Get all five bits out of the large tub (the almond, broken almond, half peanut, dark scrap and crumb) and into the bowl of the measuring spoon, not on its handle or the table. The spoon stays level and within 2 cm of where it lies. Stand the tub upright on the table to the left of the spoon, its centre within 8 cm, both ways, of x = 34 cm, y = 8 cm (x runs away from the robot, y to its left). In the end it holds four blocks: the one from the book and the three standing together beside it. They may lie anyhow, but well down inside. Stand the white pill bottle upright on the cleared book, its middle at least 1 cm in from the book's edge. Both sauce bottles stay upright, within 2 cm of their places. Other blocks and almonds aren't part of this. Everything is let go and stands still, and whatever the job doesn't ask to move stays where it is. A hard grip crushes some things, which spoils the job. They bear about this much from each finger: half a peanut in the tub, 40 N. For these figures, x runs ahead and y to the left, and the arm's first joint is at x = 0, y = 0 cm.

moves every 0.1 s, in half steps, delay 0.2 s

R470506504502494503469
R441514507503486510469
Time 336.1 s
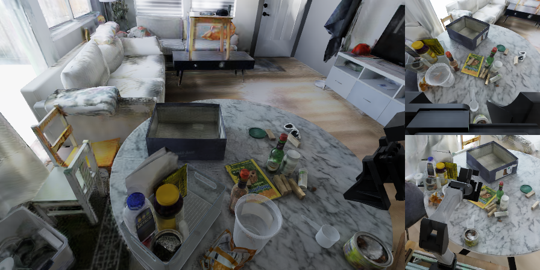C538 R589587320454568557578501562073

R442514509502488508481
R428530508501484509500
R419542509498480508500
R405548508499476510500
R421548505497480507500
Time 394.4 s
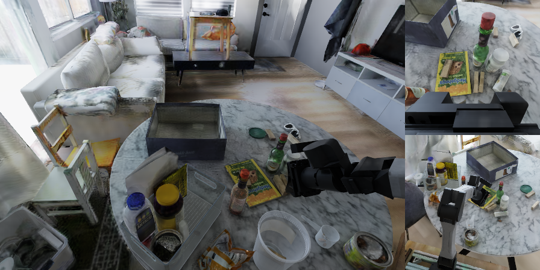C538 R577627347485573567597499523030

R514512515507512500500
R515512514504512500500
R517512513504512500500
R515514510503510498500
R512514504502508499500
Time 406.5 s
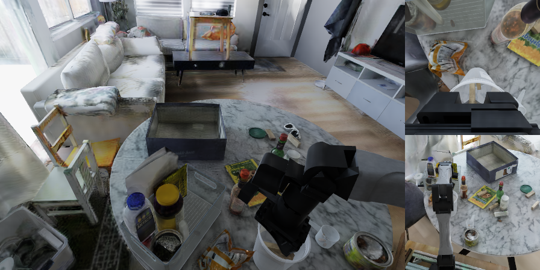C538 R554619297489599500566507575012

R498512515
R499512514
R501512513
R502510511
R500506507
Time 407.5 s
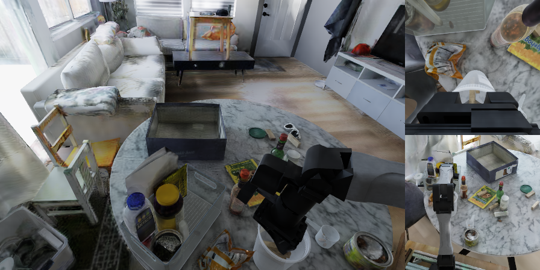C538 R553621299488599501564507576012

R501498497500500500514
R502498499500500500513
R501498497500500500512
hold
hold
hold
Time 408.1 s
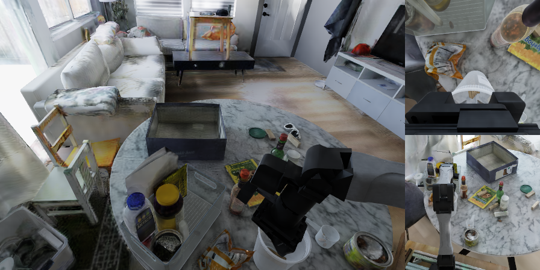C538 R553622299488599501564507576026

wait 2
R500468500
R500436500
R504394507507508503500
R507368515515516505500
R528392532518524503500
R549420550521530499500
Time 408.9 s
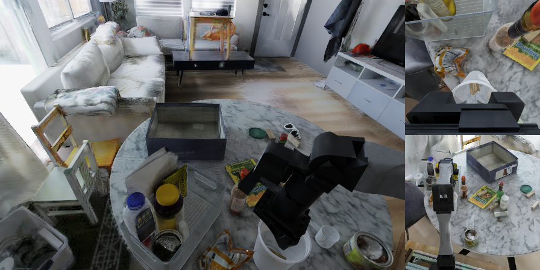C538 R551612300483599503564508576024

R560444565521534497500
R561460582526536501506
R558472589531534505506
R553482589533532508505
R540496595538532512500
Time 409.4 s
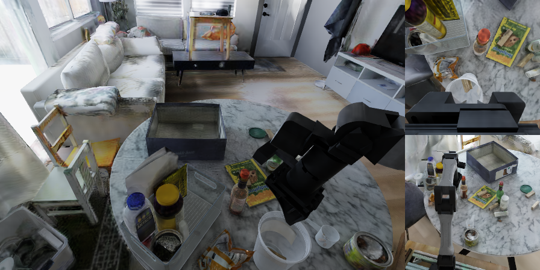C538 R557603309483598514575504567028

R530504601540532516500
R525508604540532516500
R522506606541532518500
R521506609544534518500
R523504605544534518500
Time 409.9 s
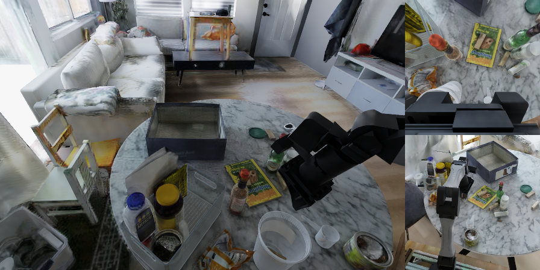C538 R567609322484594529584498554030

R522502606544534518500
R523502608544534518500
R524500607544534518500
R526502606544534518500
R525500604544534518500
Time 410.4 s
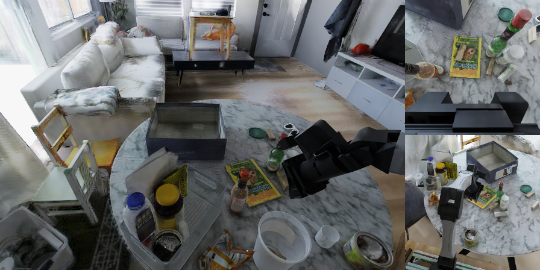C538 R573618336485588544591495540030

R522496599543532516500
R513484581537526515500
R511488568533524513500
R510496555528522511500
R513504548524522509500
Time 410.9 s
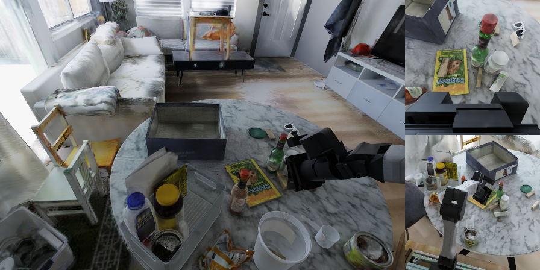C538 R578625349488579560597496525030

R515504545521522508500
R515504540520520507500
R514506536516520504500
R514510531514518503500
R516512530513518502500
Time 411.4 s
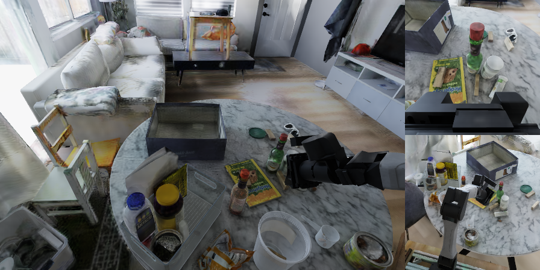C538 R579627355488571570598499518030

R517520529510518501500
R520522525507516500500
R519520519506514499500
R516516516503512498500
R515512514503512498500
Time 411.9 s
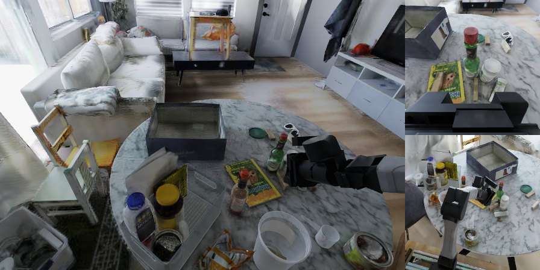C538 R579628358489567574599501514030

R513512513503512498500
R514512512502512496500
R512512509501510497500
R510508505501506497500
R505500504
